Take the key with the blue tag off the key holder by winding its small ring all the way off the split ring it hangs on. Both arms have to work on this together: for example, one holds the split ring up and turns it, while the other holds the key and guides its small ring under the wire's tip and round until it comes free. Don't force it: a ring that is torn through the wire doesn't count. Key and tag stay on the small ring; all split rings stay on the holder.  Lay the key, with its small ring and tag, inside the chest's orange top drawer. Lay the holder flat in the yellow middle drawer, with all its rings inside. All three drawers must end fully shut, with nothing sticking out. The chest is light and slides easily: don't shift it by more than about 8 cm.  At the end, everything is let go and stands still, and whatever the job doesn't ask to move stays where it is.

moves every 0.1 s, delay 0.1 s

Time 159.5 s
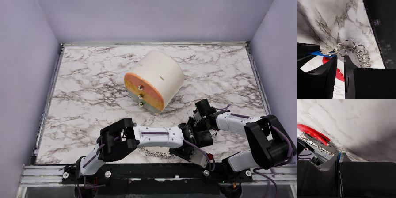C560 R534737326440580499573555460004 L531736316510599507454511412015

R504499501 L502502500
R504500500 L503502499
R504499500 L503502499
R505499500 L503502498
R506499499 L505502498
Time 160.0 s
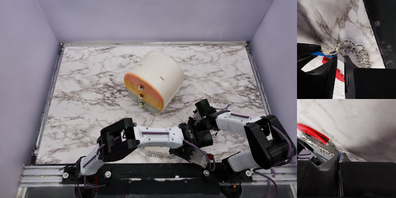C560 R535737325440580499574554460004 L531736316510599507454511412015

R506499499 L506501497
R506499498 L506501496
R505498498 L505500496
R505498499 L504500495
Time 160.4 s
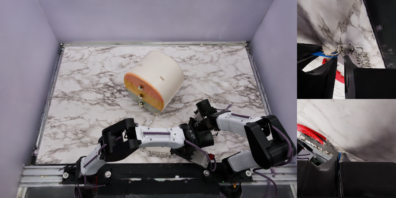C560 R536738325441581499574554459004 L533737316511599507454511412015

R504497500 L502499496
R503496500 L500499496
R502496500 L499499496
R502496500 L499499496
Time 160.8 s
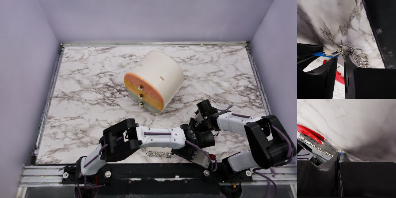C560 R537738325441581498574553459004 L534737316511599507454512412015

R502496500 L499499496
R501497500 L499499497
R500497501 L498500497
R499498501 L496500498
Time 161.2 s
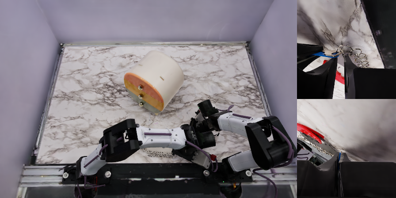C560 R537738324441581498574554460004 L535737316512599508453512412015

R499498501 L496501498
R499498501 L495501498
R499499501 L496501498
L496501499
